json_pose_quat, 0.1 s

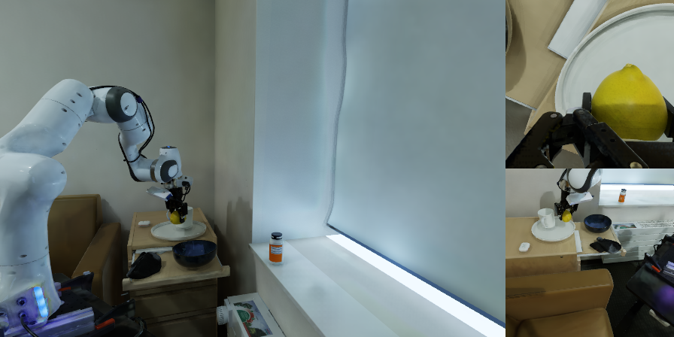R 667 263 125, 17 9 -98, 6 99 10, 60. Camera -217 -859 547, 78 61 -13, 61 -79 -1
{"arm": {"position": [0.667, 0.263, 0.125], "rotation": [0.085, 0.032, 0.995, 0.049], "gripper": 0.060}}

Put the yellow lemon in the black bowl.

{"arm": {"position": [0.640, 0.222, 0.132], "rotation": [0.065, -0.037, 0.997, 0.037], "gripper": 0.020}}
